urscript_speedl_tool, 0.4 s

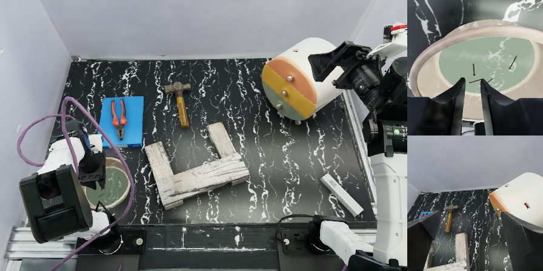R 296 503 499, -24 5 97, 92 34 21, 91. L -336 912 351, -2 100 9, 99 0 15, 22. Camera 944, 0 86 50, 100 0 0

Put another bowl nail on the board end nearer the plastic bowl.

speedl(in_tool([0.000, 0.000, 0.000, 0.00, 0.00, 0.00]), a=5) # right
rq_move(2) # right
speedl(in_tool([-0.001, 0.001, 0.003, 0.00, 0.00, 0.00]), a=5) # left
rq_move(193) # left
